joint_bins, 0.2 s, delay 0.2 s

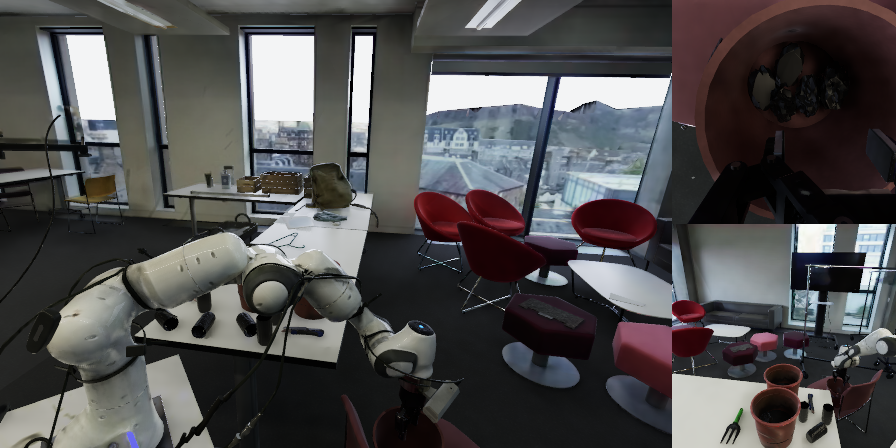R joints -20 68 -1 -74 3 142 -125, 663 -254 -102, -1 1 -100, -97 -22 0, 64. Camera 38 -740 735, 56 78 -28, 82 -57 3

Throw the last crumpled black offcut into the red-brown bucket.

129 128 127 127 129 128 128 190
